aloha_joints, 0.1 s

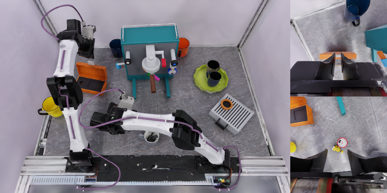R joints 76 133 119 -66 44 94, 199 154 97, 69 -3 -72, -27 -94 -22, 73. L joints 5 132 134 -60 10 17, 540 331 157, 53 -13 -84, -25 -97 -1, 17. Camera -162 11 952, 49 3 -87, 1 -100 -2
[0.082, 2.312, 2.344, -1.045, 0.167, 0.289, 0.20, 1.330, 2.316, 2.074, -1.160, 0.762, 1.636, 0.87]

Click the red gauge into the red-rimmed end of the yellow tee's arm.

[0.083, 2.302, 2.339, -1.046, 0.173, 0.294, 0.19, 1.337, 2.342, 2.093, -1.229, 0.839, 1.666, 0.88]
